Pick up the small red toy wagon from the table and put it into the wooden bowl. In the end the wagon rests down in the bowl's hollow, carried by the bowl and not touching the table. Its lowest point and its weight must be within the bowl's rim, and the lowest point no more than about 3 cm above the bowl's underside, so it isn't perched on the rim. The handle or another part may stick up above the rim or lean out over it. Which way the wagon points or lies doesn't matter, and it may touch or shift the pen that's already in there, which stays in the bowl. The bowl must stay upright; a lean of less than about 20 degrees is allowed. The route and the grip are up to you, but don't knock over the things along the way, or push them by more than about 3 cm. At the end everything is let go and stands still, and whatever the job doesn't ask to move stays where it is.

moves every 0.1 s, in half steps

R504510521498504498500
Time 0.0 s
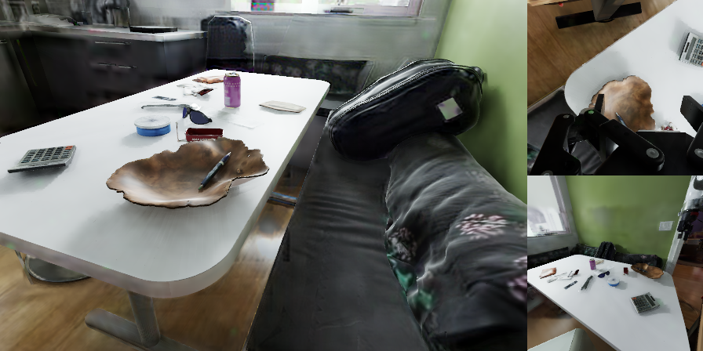C531 R439495329478597508439480577088e352401265

R508520542498508498500
R515532568497512495500
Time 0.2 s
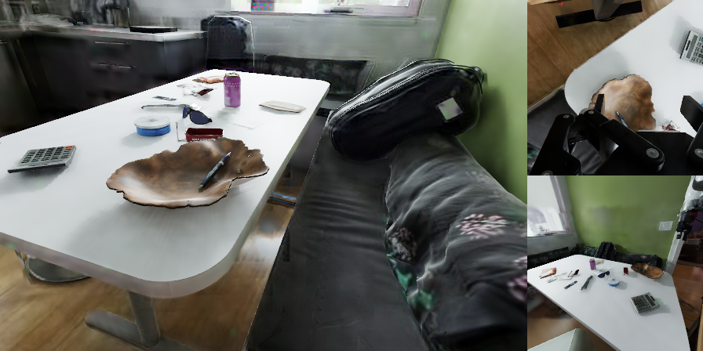C531 R439496331479597507440481578088e353401266

R517540589497516495500
R519542593497518495500
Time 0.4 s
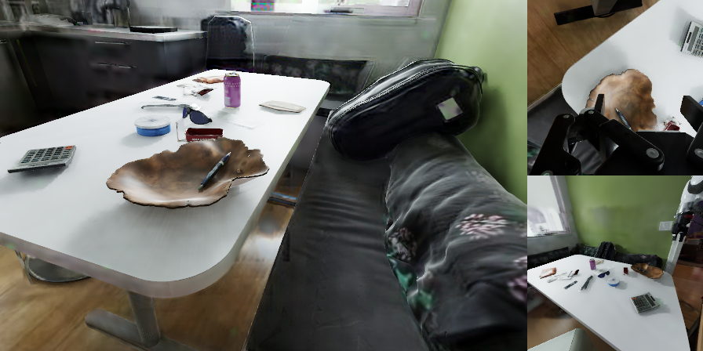C531 R440499337481598507442483580088e356400269

R520542598496518497500
R524538598496518497500
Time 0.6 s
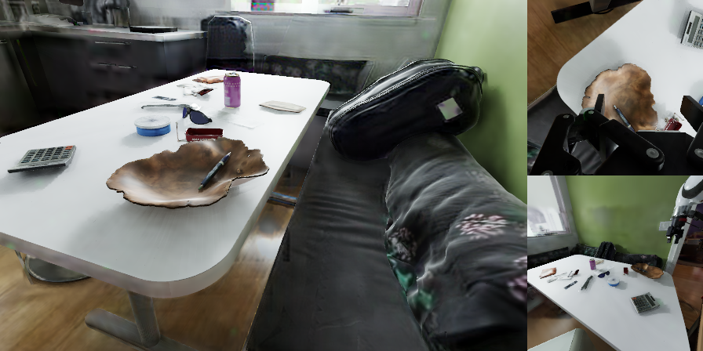C531 R440502343482598507445484582088e359400273

R528534599497518495500
R529534601497518495500
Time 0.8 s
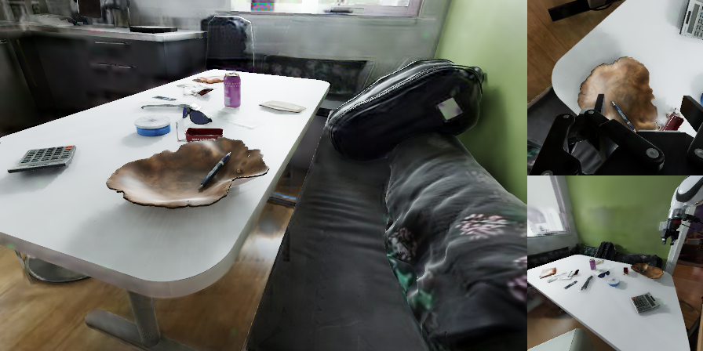C531 R442505349484598506448486584088e362400277

R529536601497520495500
R529536601496520497500
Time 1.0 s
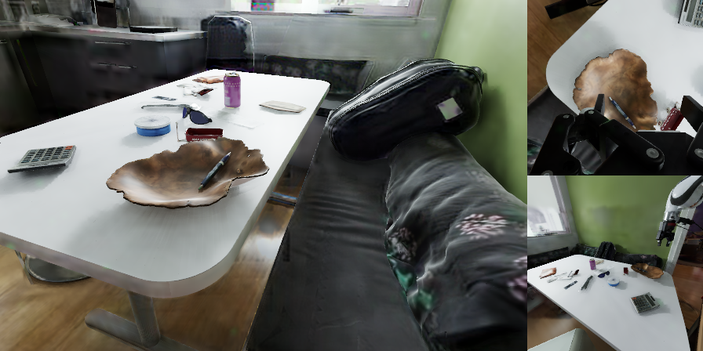C531 R443508356485599506451487586088e365400282

R529538601496520497500
R531538604499518496500
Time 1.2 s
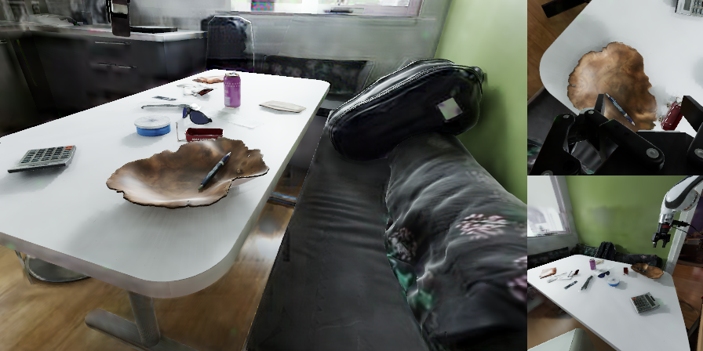C531 R444511362487599506454489588088e368400286

R529538603499518496500
R528538605499518496500
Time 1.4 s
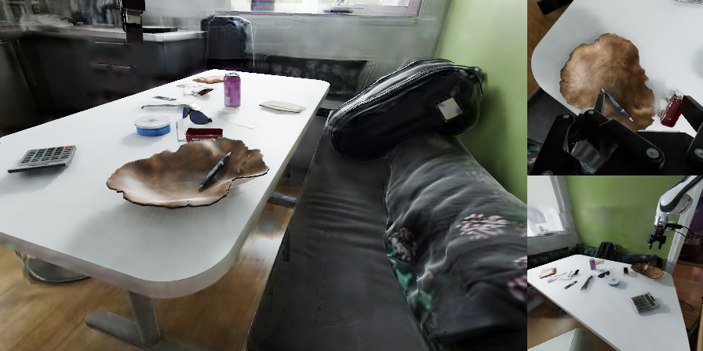C531 R446514369488599505457490590088e371402291

R528538605496520497500
R528538605496520497500
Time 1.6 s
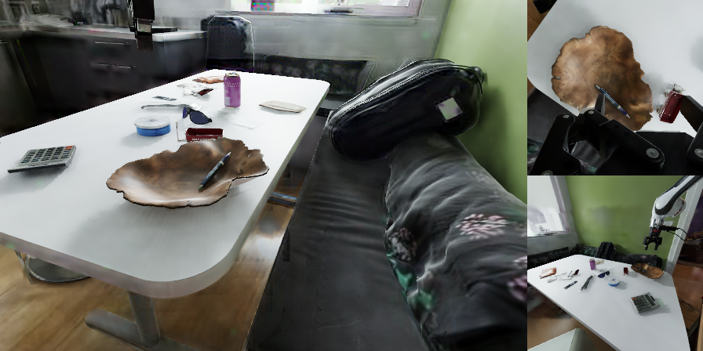C531 R447517375489599505461491591088e374403296

R528540605497520495500
R530542606499518496500
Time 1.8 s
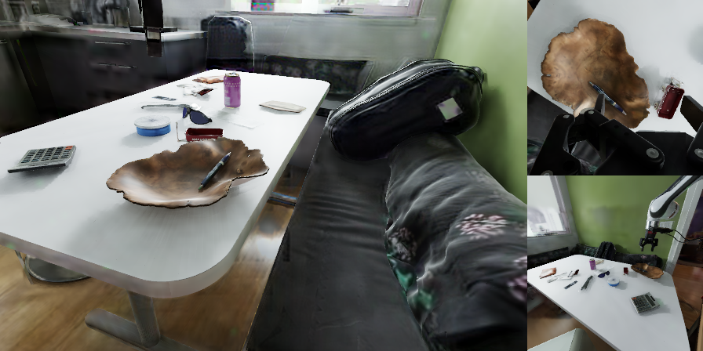C531 R448520382491599505464492593088e377405301

R529540603497518495500
R531540604497518495500
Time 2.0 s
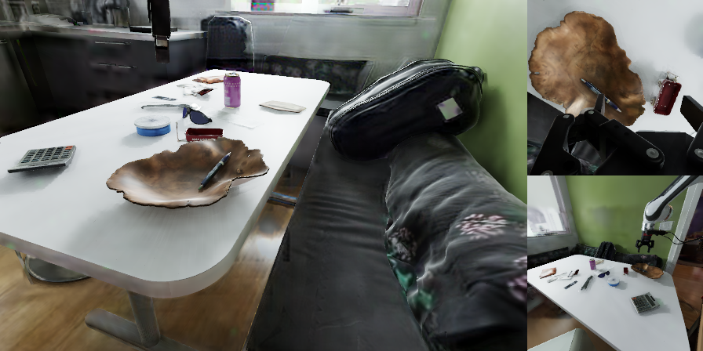C531 R449523388492600504468493594088e380408306

R531540604497518495500
R533542604497518493500
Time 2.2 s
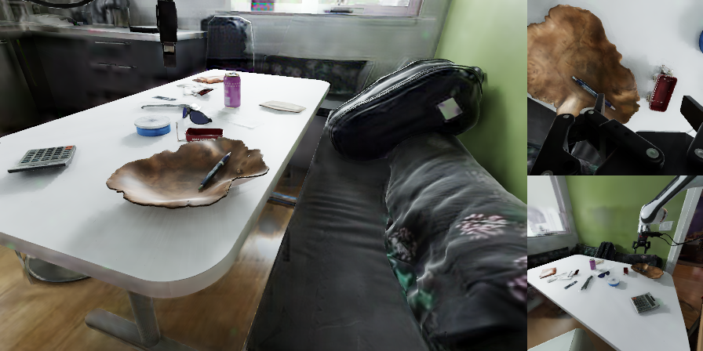C531 R451526395492600504472494596088e383410311

R533546602495518493500
R534552598495518493500
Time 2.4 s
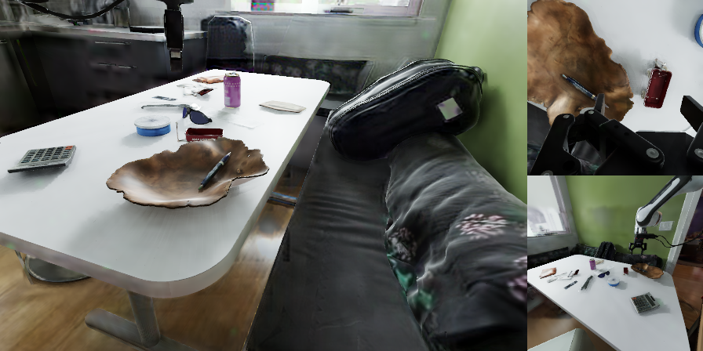C531 R452530401494600504475495597088e385414317

R532554596495518493500
R533562592496518491500
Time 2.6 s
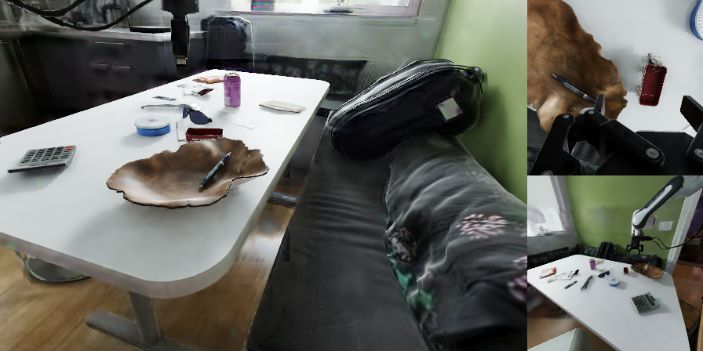C531 R453534407495600503479496598088e387418322

R532568586496518491500
R531568581496516491500
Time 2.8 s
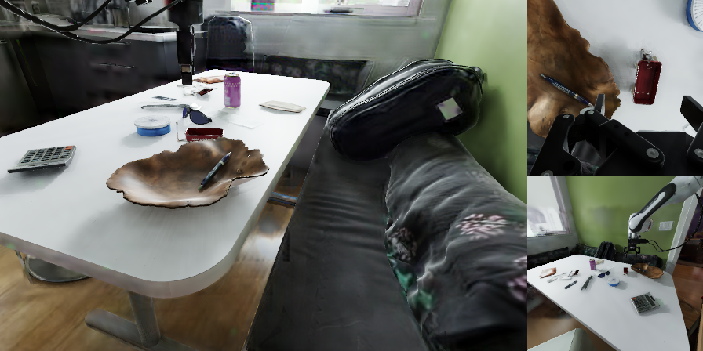C531 R454539413496600502483497598088e389422326

R527550560495512493500
R525548548497510493500
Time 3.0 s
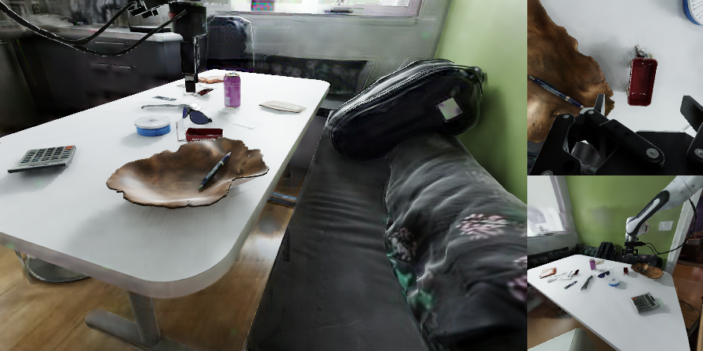C531 R455544417497600501485498599088e390427330

R523544537497510493500
R523540531497510493500
